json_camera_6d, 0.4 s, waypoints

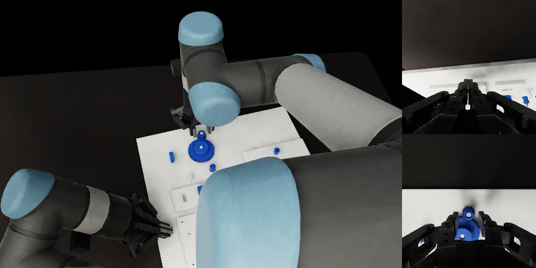R 1 -14 867, 1 57 82, 96 -23 15, 30. L -76 193 744, 67 37 64, -9 -82 56, 1. Camera 755, 0 -57 -82
{"right": {"position": [0.001, -0.014, 0.867], "rotation": [-0.273, -0.788, 0.552, 0.962, -0.227, 0.151], "gripper": 0.030}, "left": {"position": [-0.076, 0.193, 0.744], "rotation": [-0.735, 0.437, 0.518, -0.091, -0.822, 0.563], "gripper": 0.001}}

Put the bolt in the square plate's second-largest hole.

{"right": {"position": [0.131, 0.004, 0.838], "rotation": [-0.267, -0.793, 0.548, 0.964, -0.223, 0.148], "gripper": 0.030}, "left": {"position": [-0.076, 0.193, 0.743], "rotation": [-0.735, 0.438, 0.518, -0.092, -0.822, 0.563], "gripper": 0.000}}
